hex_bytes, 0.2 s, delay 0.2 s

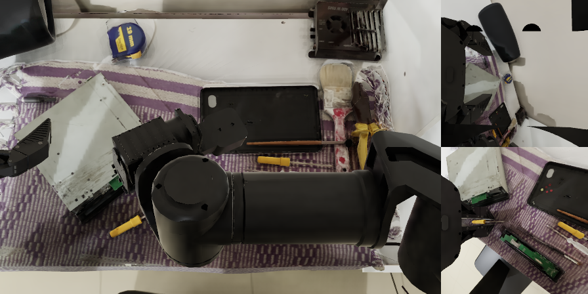R -108 777 136, -18 98 -10, 49 0 -87, 14. L -280 646 263, 35 58 74, 91 -2 -41, 108. Camera 797, 0 95 30, 100 0 0

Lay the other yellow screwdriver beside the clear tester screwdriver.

7F67FC7D7800800800FFF800800800800800800000
